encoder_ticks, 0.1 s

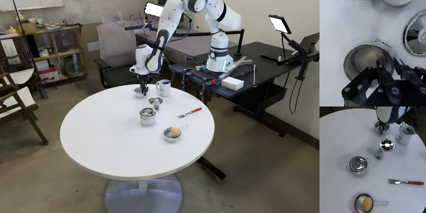R joints 4 49 -18 -118 39 162 -32, 511 -179 29, -2 -2 -100, 23 97 -2, 28. Camera 1220 1002 799, -49 -69 -54, -81 58 0
2088,2607,1847,705,2490,3888,1682,28

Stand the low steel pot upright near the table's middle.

2070,2609,1859,718,2503,3883,1669,28
